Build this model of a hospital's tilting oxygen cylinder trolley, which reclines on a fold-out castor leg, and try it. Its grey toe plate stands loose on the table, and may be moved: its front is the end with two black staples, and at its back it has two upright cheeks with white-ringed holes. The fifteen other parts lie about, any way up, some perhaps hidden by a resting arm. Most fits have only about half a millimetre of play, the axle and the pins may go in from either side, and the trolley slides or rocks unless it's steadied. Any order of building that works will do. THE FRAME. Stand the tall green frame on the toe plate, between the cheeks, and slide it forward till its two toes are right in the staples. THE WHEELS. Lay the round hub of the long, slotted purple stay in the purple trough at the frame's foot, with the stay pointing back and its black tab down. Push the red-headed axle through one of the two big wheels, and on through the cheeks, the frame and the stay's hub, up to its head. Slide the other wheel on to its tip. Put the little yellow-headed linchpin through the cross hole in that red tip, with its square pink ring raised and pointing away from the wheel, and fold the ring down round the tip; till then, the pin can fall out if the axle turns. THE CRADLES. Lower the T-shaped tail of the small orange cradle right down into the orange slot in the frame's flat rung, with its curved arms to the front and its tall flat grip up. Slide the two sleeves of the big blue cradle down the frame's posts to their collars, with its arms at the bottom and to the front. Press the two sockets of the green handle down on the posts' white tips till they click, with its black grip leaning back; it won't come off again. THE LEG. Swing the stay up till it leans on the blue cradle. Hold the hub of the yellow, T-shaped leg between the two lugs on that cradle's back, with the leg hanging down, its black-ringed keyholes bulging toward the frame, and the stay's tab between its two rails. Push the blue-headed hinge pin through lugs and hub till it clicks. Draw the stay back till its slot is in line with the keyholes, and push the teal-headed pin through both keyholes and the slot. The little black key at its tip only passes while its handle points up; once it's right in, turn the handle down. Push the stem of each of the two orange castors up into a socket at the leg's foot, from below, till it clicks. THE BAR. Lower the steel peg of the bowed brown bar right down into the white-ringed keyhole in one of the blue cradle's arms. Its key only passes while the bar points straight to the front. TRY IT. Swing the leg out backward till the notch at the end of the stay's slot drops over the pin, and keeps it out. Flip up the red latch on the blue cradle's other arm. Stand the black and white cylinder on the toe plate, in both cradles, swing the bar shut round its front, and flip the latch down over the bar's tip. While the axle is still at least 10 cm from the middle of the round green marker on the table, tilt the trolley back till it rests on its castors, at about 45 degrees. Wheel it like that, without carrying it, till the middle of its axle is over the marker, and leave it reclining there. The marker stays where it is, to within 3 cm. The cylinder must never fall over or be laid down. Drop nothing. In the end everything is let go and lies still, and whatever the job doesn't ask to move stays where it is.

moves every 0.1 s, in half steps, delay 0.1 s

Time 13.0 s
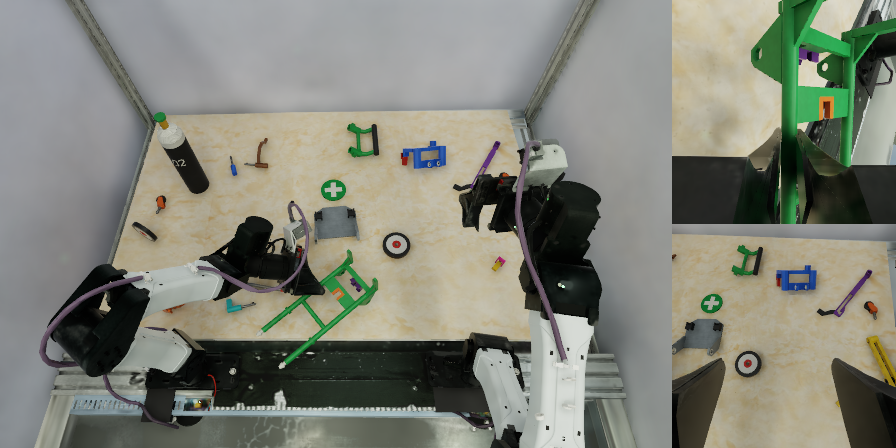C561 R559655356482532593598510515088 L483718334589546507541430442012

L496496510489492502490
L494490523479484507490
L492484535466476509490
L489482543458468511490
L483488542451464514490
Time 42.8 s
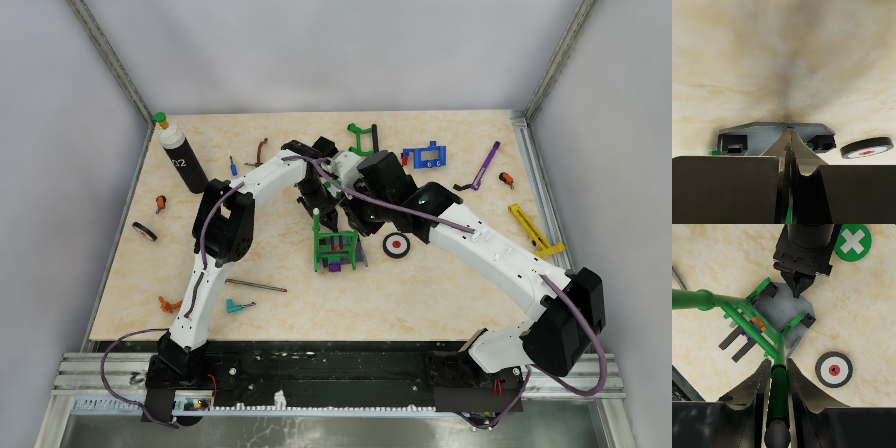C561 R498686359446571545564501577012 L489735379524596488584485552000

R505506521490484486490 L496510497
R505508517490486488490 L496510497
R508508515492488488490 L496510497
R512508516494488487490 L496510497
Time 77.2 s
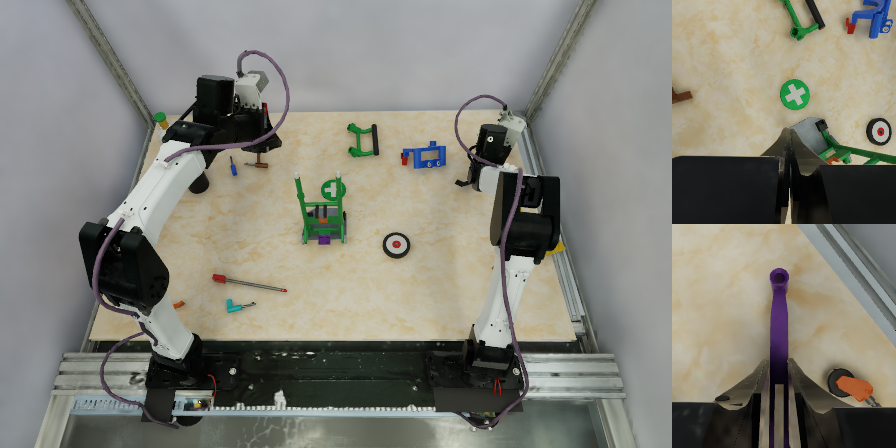C561 R595724433545546576585505447014 L460677407552556564585470456000

R504496503
R502510498
R501512496
R501512496
R501512496
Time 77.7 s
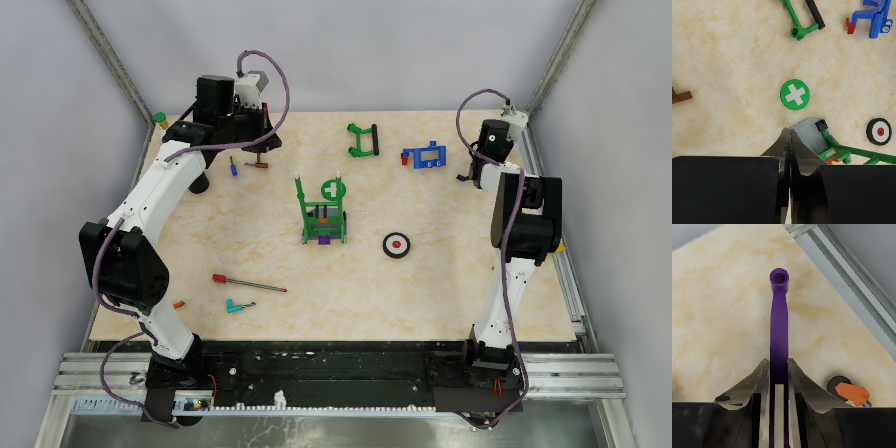C561 R595722433545545577585506447014 L460677407552556564585470456000

R501512496
R501512496
R500512498
R500512498
R500512498
R479500492496498501490 L499514482498498500527
R457488489492498501490 L498526465496498501527
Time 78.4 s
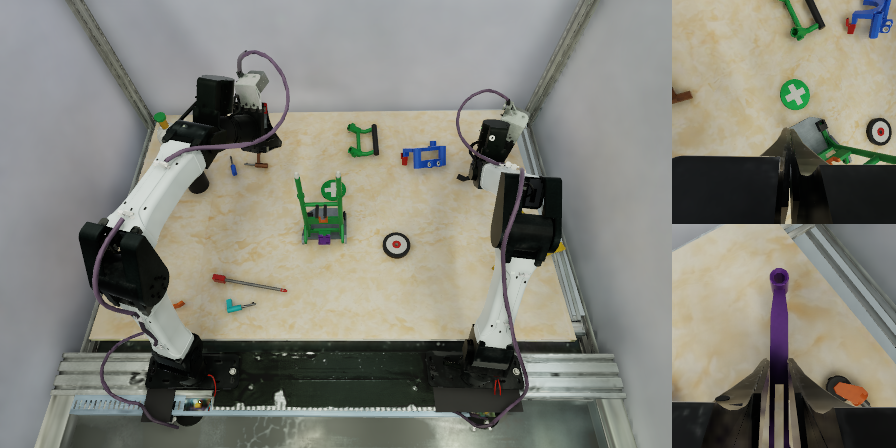C561 R596722433546545577584506447014 L460677407552556564585470457002

R435482479486496500490 L496540440493498505523
R412474471480494499490 L496522426499496506500
R419462474484494499490 L498494437508496503500
R424452471484496499490 L500482437511498508500
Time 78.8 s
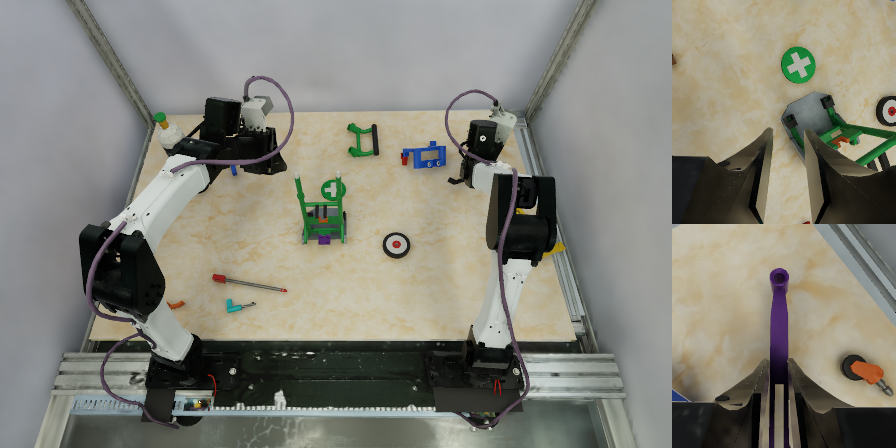C561 R587723431544550575585502448014 L459689398551564558586469459027

R430448468484498499490 L500486437512500514500
R425450465482498499490 L500504427509504520500
R415448461480496499490 L497510418506508525500
R410448459478496498490 L490508417507510530500
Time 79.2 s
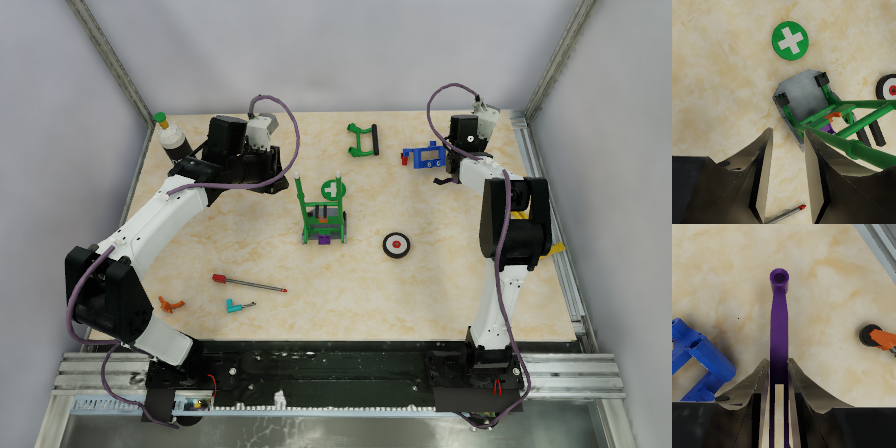C561 R576719428542555572587498450014 L461691387549566557586475456027

R416452458478498496490 L485506420507510534500
R418454454476498496490 L483502422508512536500
R421456448474498496490 L481496430508514538500
R424456447474498496490 L478494438506516537500
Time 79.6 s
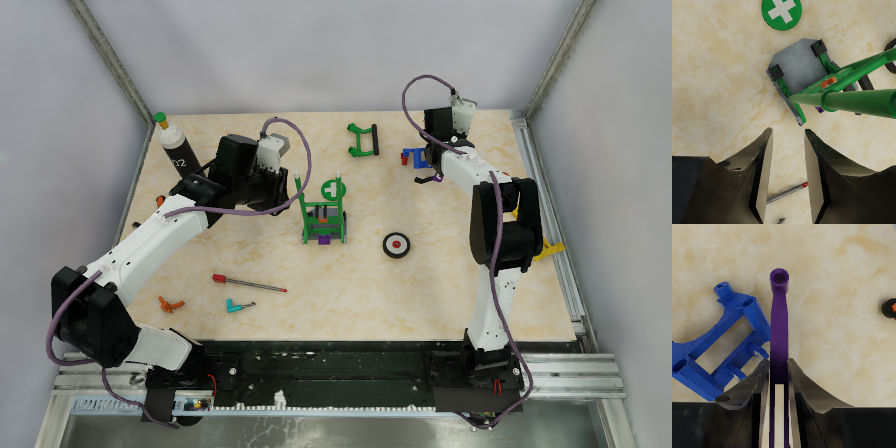C561 R560713424540562568589493454014 L462692374544570556585488448027

R424458445474498496490 L477492443506516539500
R424462443472498495490 L476492447504518539500
R427470441471500493490 L477486454506518539500
R427478439469500493490 L480478460506522539500
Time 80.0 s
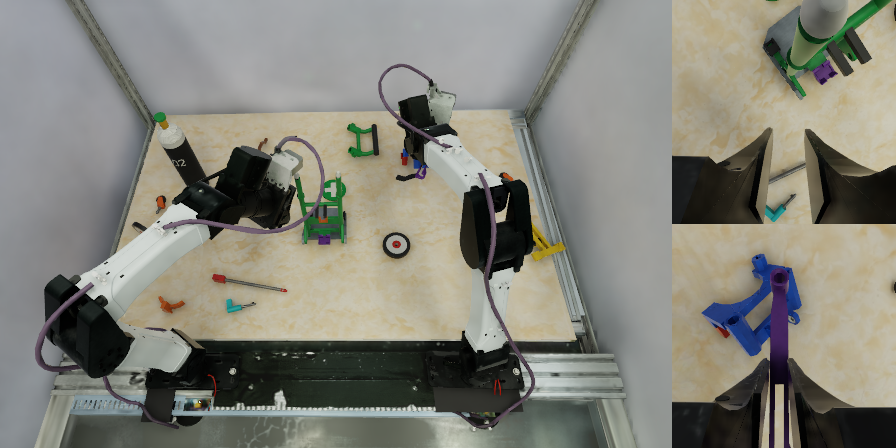C561 R547704420537566565590491458014 L462694366538577551579501439027

R427494437465500490490 L484470465508526540500
R449514439463500490490 L484468475509522534500
R460520438464500488490 L486478475506524537500
R466516438466500486490 L484486475503526541500
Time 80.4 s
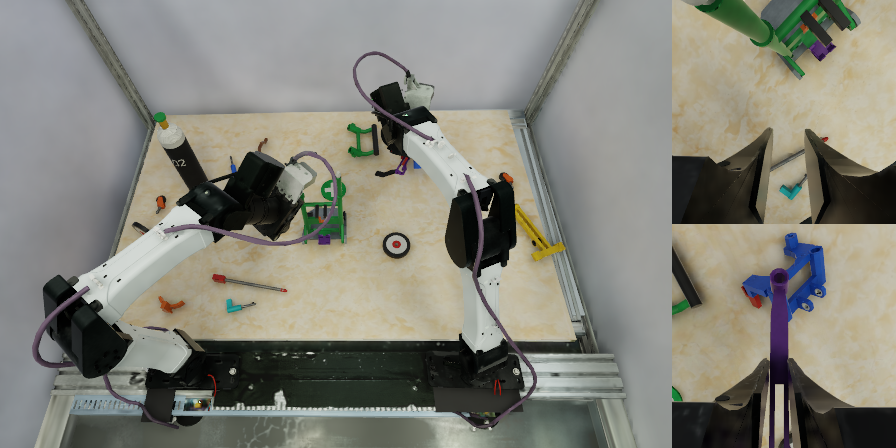C561 R535700416536571560591488460014 L463691361533581549570513430027

R480512448474500487490 L490486474501532545500
R489512458480500488490 L494488475500536547500
R504516464484500489490 L504488487504540547500
R513514474486502489490 L515488496507542546500
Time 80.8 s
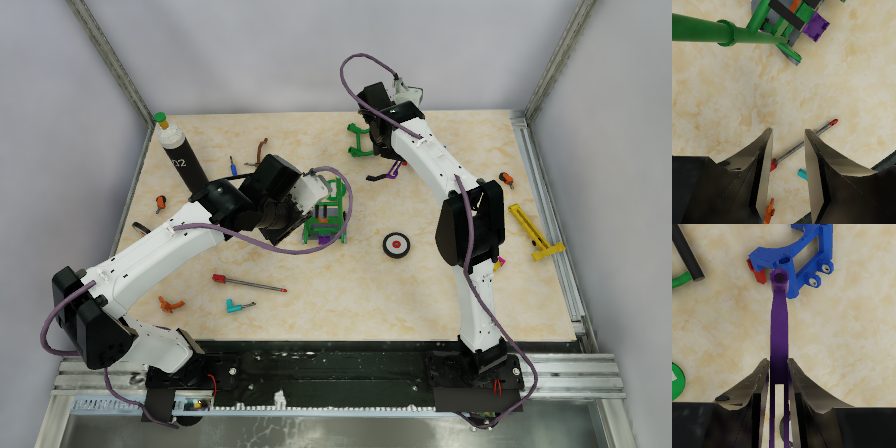C561 R531699413536574556591485462014 L465691358528586544556523420027

R510512479488502490490 L534492514511542540500
R509512481489502490490 L548496526515540533500
R507510485491500492490 L548496530514534525500
R504510488493500495490 L557498534517532521500
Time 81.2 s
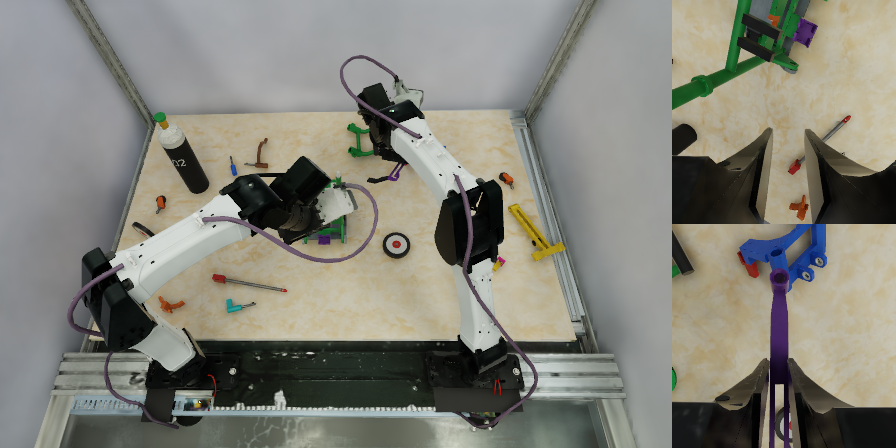C561 R532700411538575553590481461014 L472692359523589541534532412027

R499506494 L566494539519532517500
R498504498 L576494541520534513500
R496502499 L583498538522534514500
R498498502 L583500538522534512500
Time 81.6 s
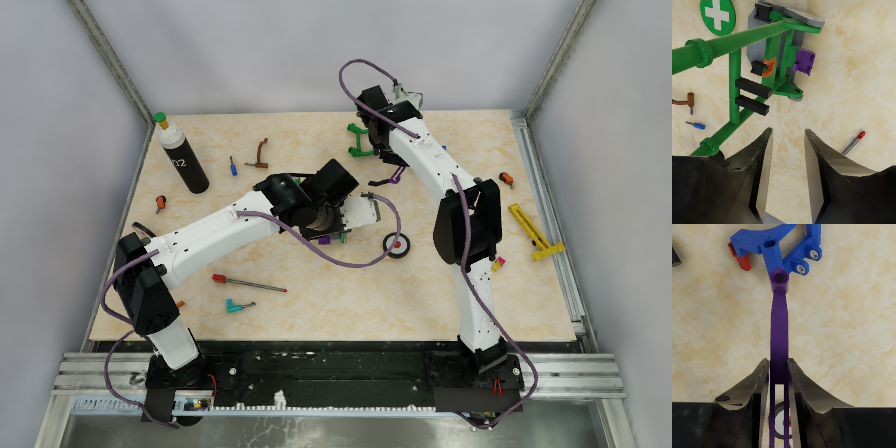C561 R532701410540576551590478462014 L484696363522589541514538409027

R500496502 L585500535522534512500
R500496502 L588502533523534510500
R500496502 L590504531523532510500
R500496502 L589506527523532510500
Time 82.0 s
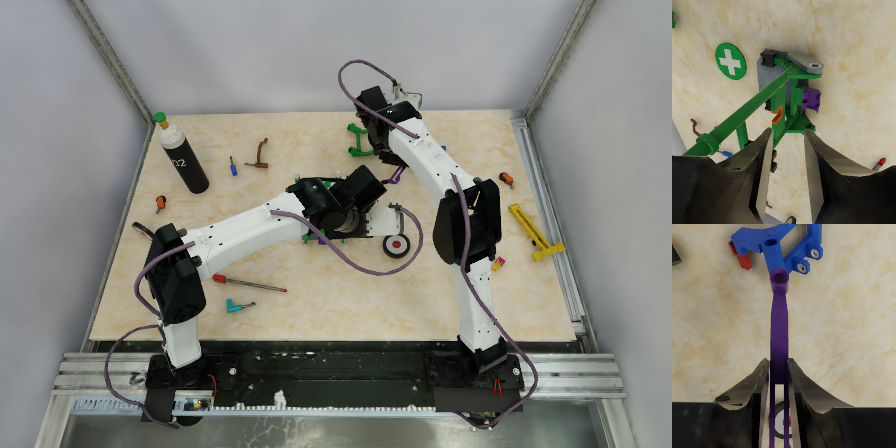C561 R532701410540576551590478462014 L497701366525587542497544410027

R500496502 L589508523523532510500
R500496502 L562498518519522507500
R500496502 L534486516515514505500
R500496502 L512474516512506502500
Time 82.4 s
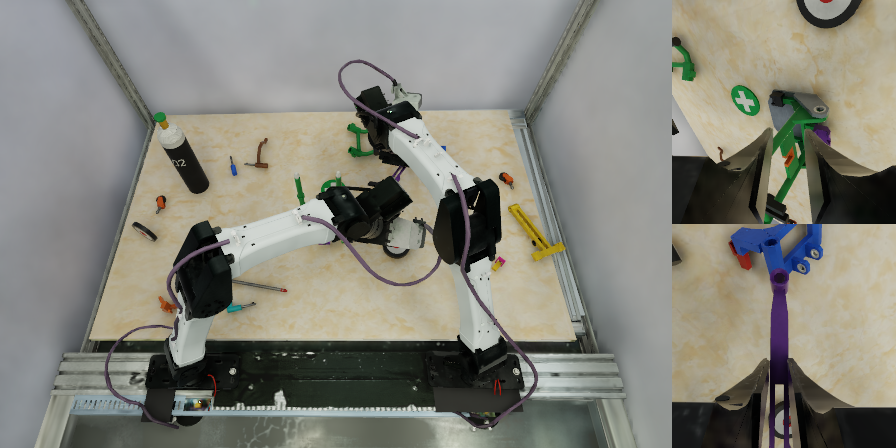C561 R532701410540576551590478462014 L508706367527586543483548414027

R500496502 L505468517512502500500
R500496502 L504470515510500500500
L504472513510500500500
L502476511508498499500
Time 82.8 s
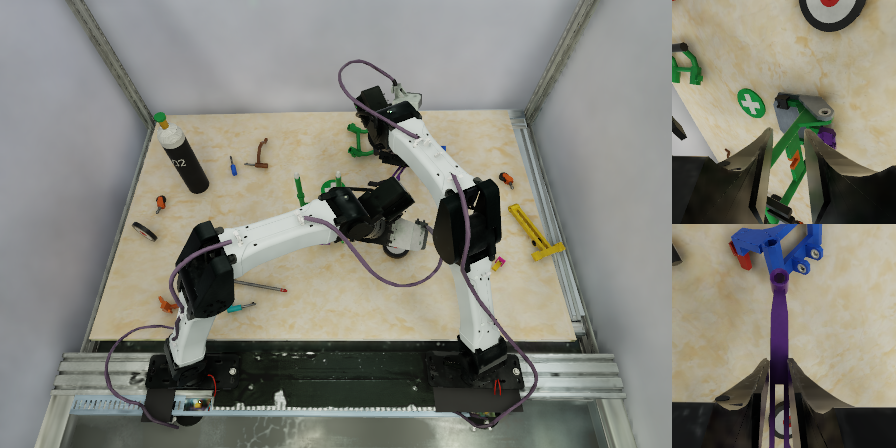C561 R532701410540576551590478462014 L508704368528585545482551416027

L499486506
L498496502
hold
L499502496
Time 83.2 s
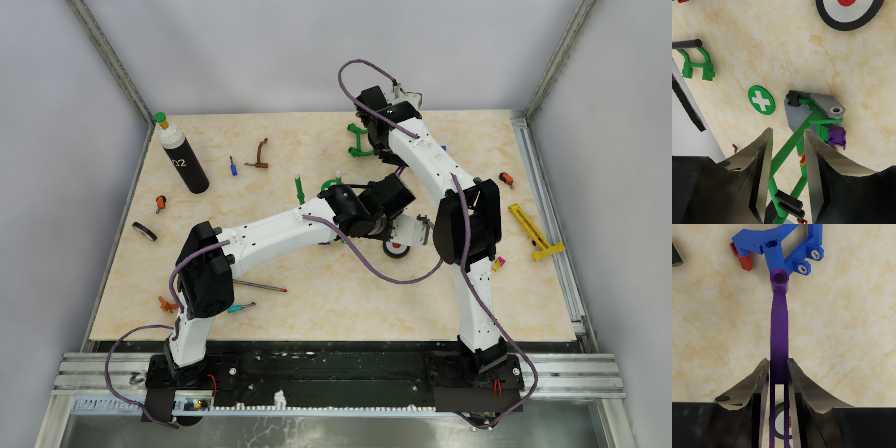C561 R532701410540576551590478462014 L508702370527583548483553417027

L499502496
L499502496
L499502496
L498502498
L498502498
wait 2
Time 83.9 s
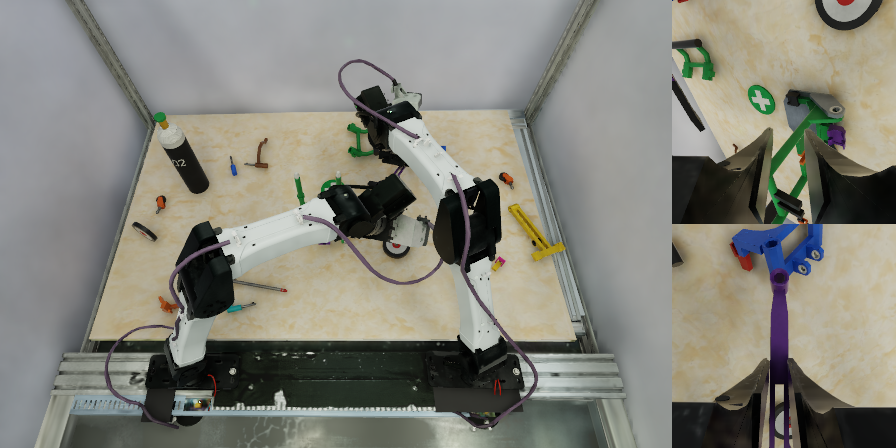C561 R532701410540576551590478462014 L508702369527584548482553417027

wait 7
L483492495499496494500
L467480490500490488500
L442468482499482480500
L424448479501476472500
